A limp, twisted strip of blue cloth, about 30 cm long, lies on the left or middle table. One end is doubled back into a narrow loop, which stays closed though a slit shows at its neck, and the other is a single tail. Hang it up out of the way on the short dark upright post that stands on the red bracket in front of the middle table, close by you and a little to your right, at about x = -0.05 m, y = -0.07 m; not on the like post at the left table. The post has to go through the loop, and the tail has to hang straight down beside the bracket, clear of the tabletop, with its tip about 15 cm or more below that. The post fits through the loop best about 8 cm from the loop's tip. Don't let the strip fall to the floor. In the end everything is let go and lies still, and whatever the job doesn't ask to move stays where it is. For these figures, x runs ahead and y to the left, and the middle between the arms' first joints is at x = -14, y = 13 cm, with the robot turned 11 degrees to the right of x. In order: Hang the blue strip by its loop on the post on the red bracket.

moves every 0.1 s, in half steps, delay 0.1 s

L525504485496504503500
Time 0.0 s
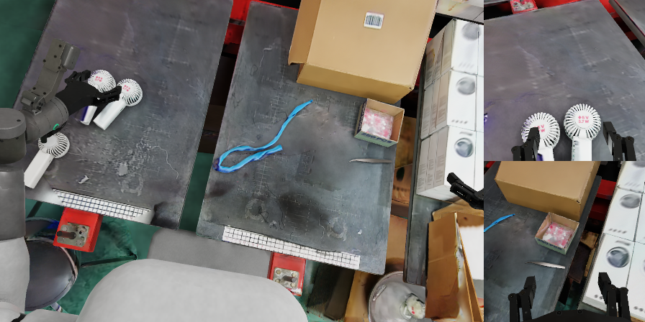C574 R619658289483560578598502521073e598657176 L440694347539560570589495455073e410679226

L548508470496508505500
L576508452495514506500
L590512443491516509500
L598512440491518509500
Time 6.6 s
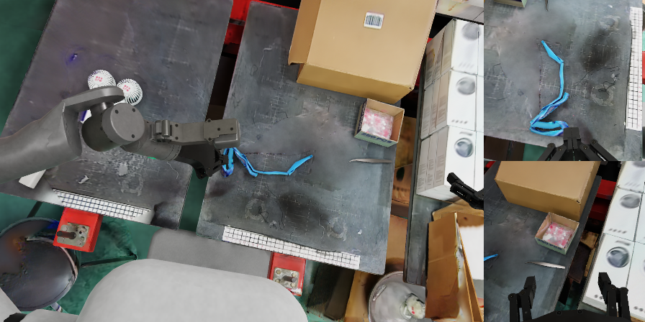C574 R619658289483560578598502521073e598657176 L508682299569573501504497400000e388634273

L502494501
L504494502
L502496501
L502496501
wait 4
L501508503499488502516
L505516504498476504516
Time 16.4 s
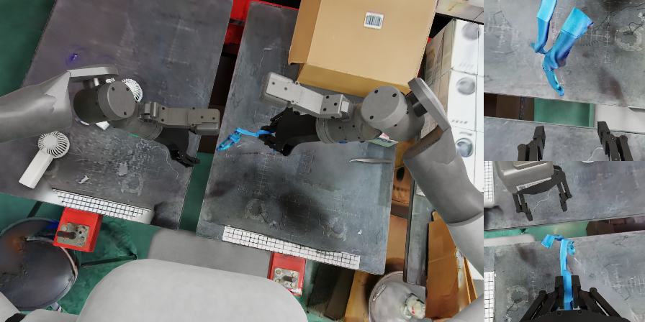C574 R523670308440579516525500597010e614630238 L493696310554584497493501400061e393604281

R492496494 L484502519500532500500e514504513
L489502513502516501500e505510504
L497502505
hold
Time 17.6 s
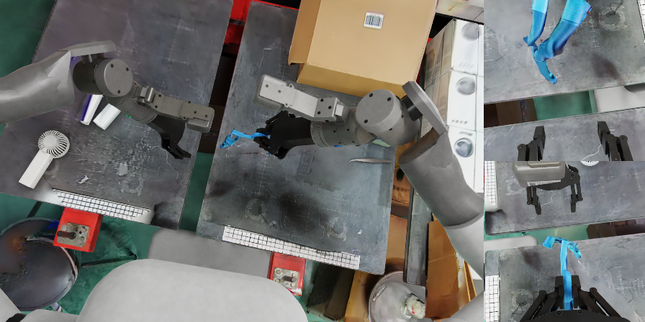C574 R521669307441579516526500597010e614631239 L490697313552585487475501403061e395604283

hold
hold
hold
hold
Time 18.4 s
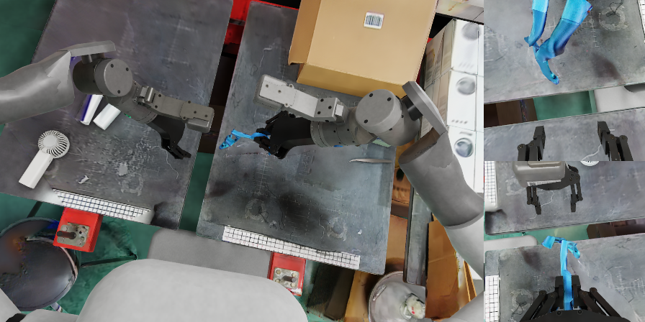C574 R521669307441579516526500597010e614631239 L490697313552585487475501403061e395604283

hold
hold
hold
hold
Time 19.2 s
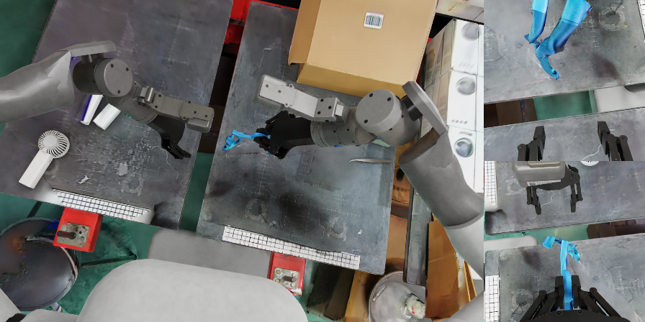C574 R521669307441579516526500597010e614631239 L490697313552585487475501403061e395604283

hold
hold
hold
hold
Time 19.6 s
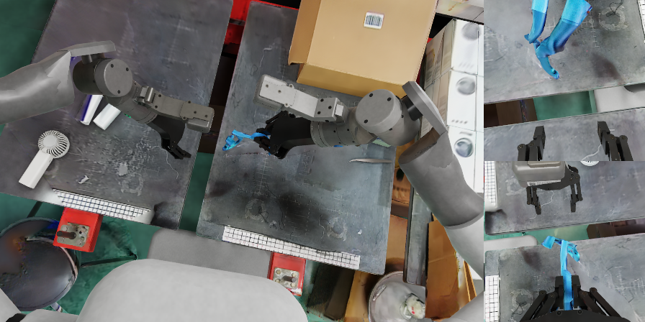C574 R521669307441579516526500597010e614631239 L490697313552585487475501403061e395604283

hold
hold
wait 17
R518514491
R538528481
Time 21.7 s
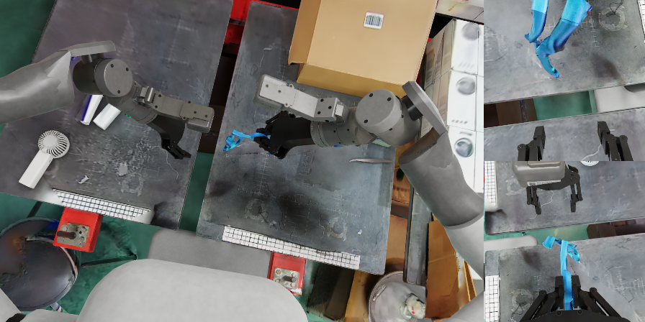C574 R522670306440579516525500597010e615631236 L490697313552585487475501403061e395604283

R557544470
R564552464
R568558460
R567558459
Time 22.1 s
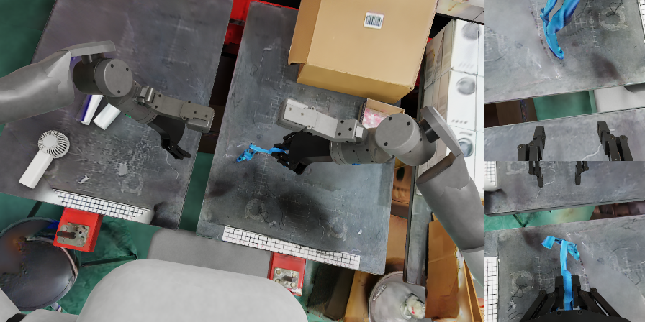C574 R533678301440578516525499597010e619629226 L490697313552585487475501403061e395604283

R565562458
R563564457
R559570455
R558572457
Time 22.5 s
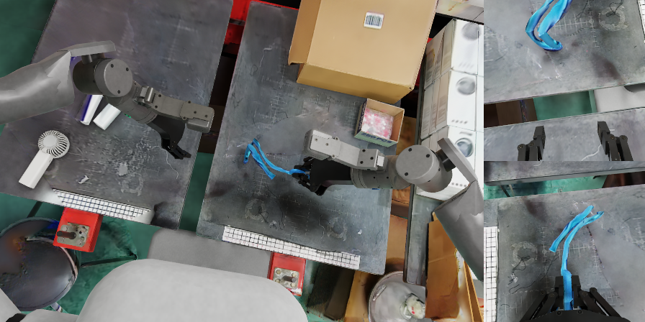C574 R545689293440578516525499597010e623625213 L490697313552585487475501403061e395604283

R552576456 L522504495500506500500
R549578457 L545510490500512500500
R542572458 L568514488501516498500
R542572458496500498493 L577518488501518498500
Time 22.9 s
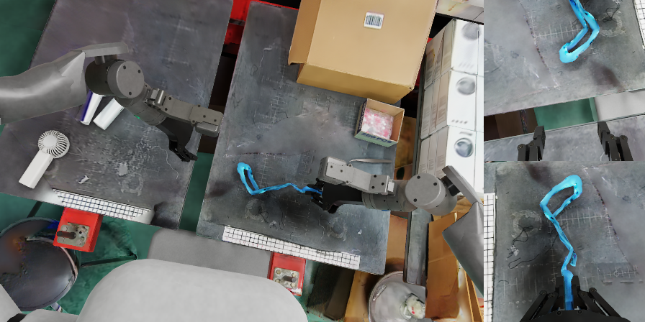C574 R555704285440578517525498597008e623621205 L497698311551585484468501405061e402605288

R533558465496500498494 L582520486500518500500
R536564462492502494495 L584520487500518500500e572530539
R526562468492502494495 L572516488500518500500e563530530
R500500500500500500500 L500500500500500500500
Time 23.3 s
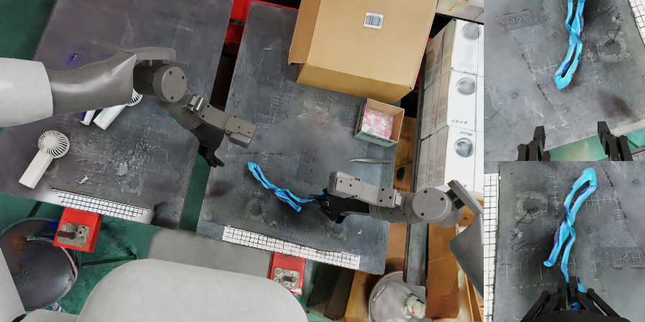C574 R558705282438577518524497597004e624619203 L511702309548585478457501409061e412608294

R500500500 L500500500500500500500
R496494498 L505502503
R498494499 L516502494
hold
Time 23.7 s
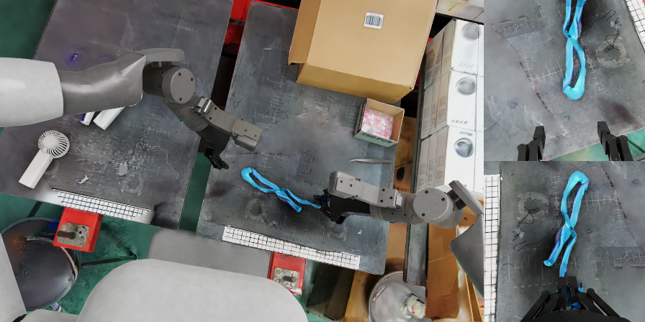C574 R558705282439577518524497597004e624619202 L512702308548585477456500410061e414609295

hold
hold
hold
hold
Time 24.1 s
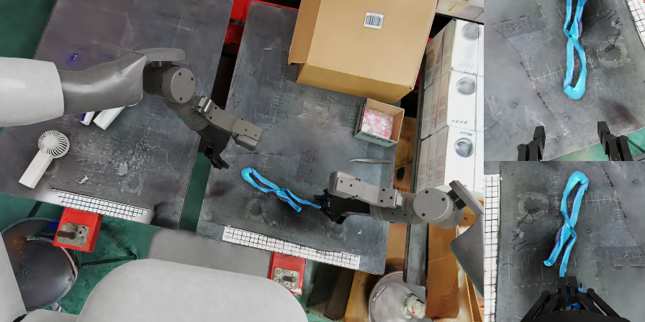C574 R559705282439577518524497597004e624619202 L513702308548585477456500410061e415609295

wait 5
R500500500499500502540
R500500500499500502540
R502500501500500500534
R499500502500500500514
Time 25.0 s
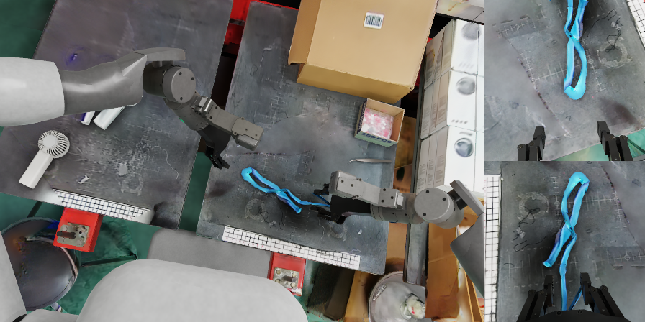C574 R559705282438577517524497597042e624619202 L513702308548585477456500410061e415609295

hold
hold
hold
hold
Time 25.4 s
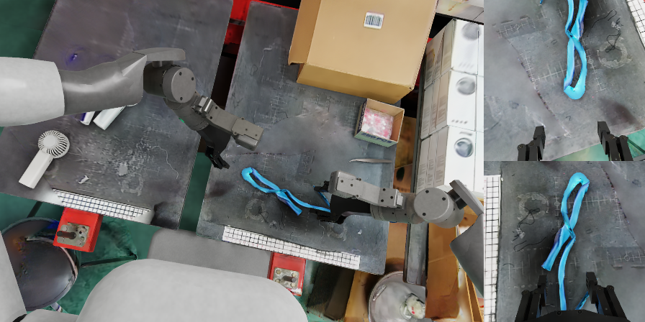C574 R559705282438577517524497597045e624619202 L513702308548585477456500410061e415609295

R500490500501512503478
R499480502499526506478
R502480496497530505508
R502482496497528505520
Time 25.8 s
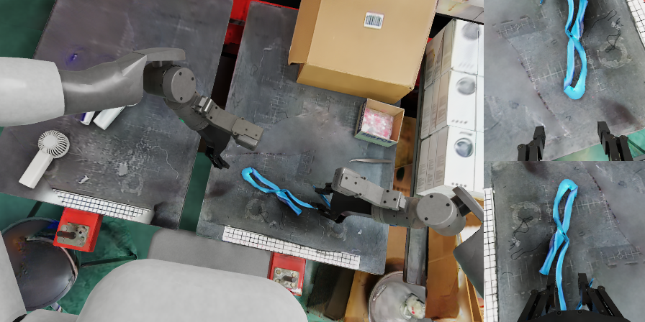C574 R558702283439575527538499592031e624615199 L513702308548585477456500410061e415609295

R501490494498516504515
R503498495
hold
hold
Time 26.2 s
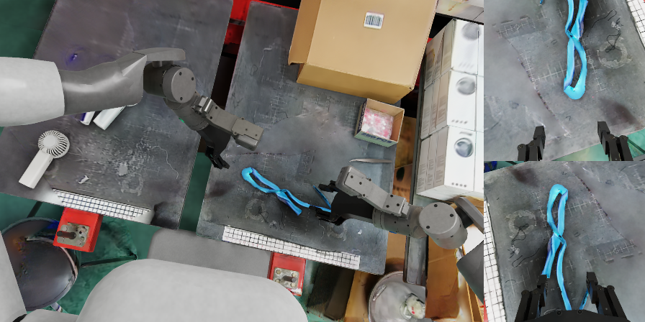C574 R558700283440574530545500589046e623612197 L513702308548585477456500410061e414609295

hold
R497520496501498503493 L479496507
R493540492502496505493 L460492514499502497500
R489554490501496507488 L435488524497500496500
R491554491501496507492 L424488528497500496500
R494546495501498503491 L419486534497500496500
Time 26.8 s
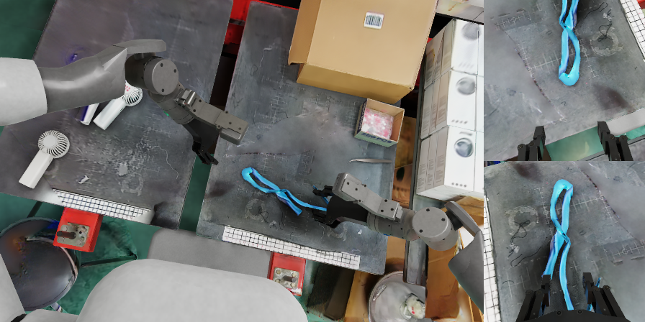C574 R557709281435570530542500591034e624616199 L503700312550583475454500411061e408608292

R499538497500500500495 L421486531497500496500
R498528499499500502495 L431488529499500497500e456510472
R500522500 L440490524499500497500e463512475
R498512499500500500472 L469492514
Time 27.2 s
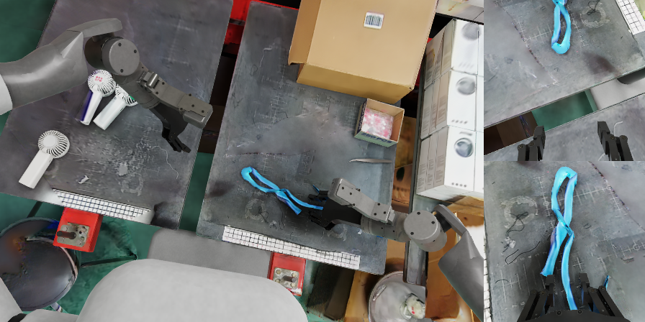C574 R557715281435570530542500591028e623620201 L489697317552581472453500412061e400609287

R498506499500500500473 L488498507
R498502499500500500485
R498500499500500500491
R498500499500500500491
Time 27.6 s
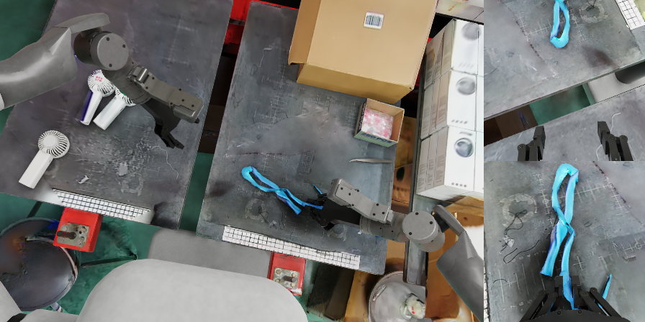C574 R557715281435570530542500591010e623621202 L488697317552581473454500411061e398609286

R498500499500500500491
R493476505491492500491
R485450513483484503491
R474420536481480507491
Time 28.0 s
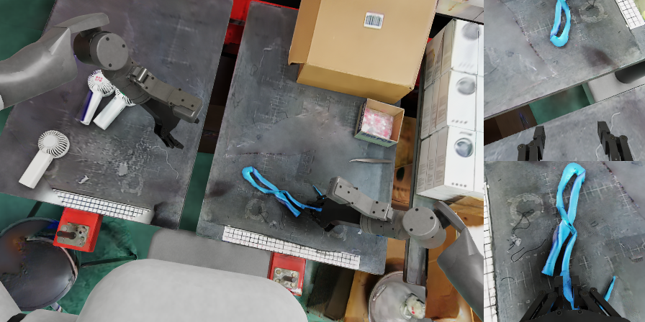C574 R556713280434572523538506592010e623622203 L488697317552581473454500411061e398609286

R469412541477478507491
R458412555473482509491
R452418563472486511491e476556595
R443428568474490512492e467548604
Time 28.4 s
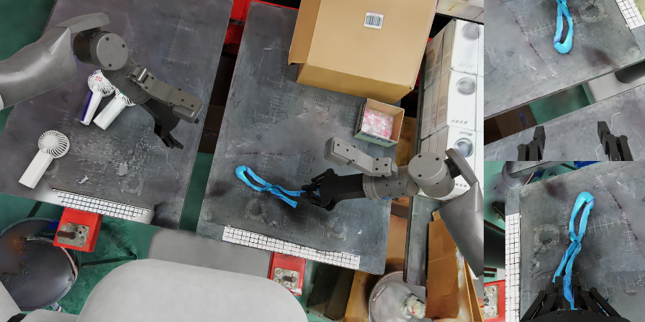C574 R549697286428570498524528593010e621628216 L487697317552581473454500411061e398609286

R437438570473496514492
R438442568472496513492
R438442568472496513492
R445448564475498510492
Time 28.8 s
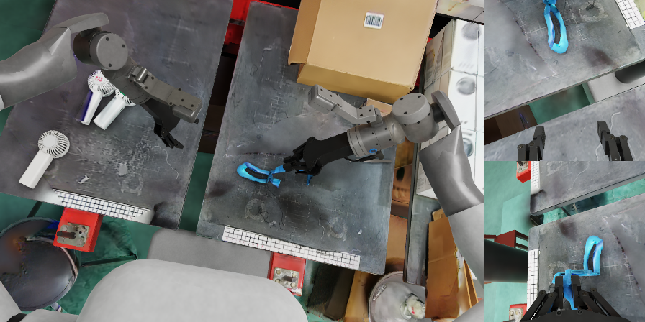C574 R534683300421557478515552584010e612630240 L487697317552581473454500411061e398609286

R458456560478496505492
R470466543483496503492e446384594
R484478537487498498492e437378581
R500492522494500495492
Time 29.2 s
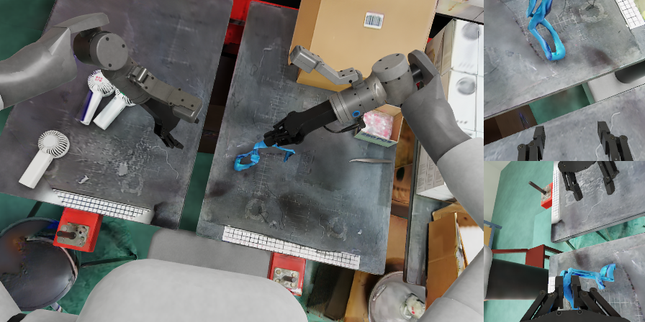C574 R525676308417548470509564576010e604616256 L487697317552581473454500411061e398609286

R509504509500498491492
R504500502
Re504508497
Re504508495
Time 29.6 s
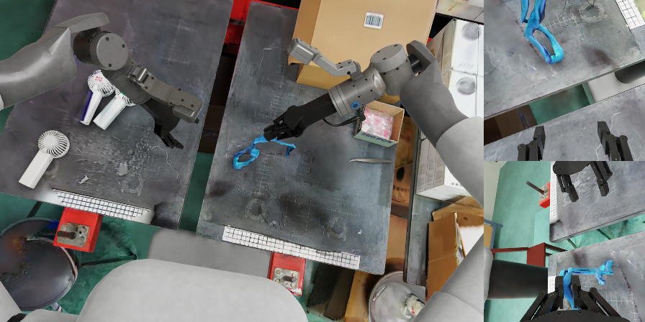C574 R526676310419550469511565575010e599607262 L487697317552581473454500411061e398609286

Re504508495
Re504508495
Re504508495
Re504508495
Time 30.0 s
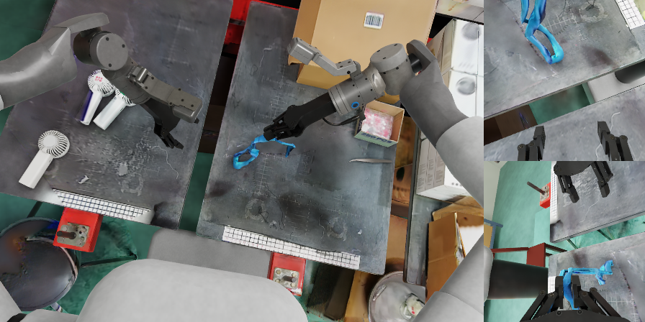C574 R526676310419550469511565576010e600607261 L487697317552581473454500411061e398609286

Re504508495
R511512492509500491492
R519524485519500483492
R526532475527500475492
R531538468531500473492
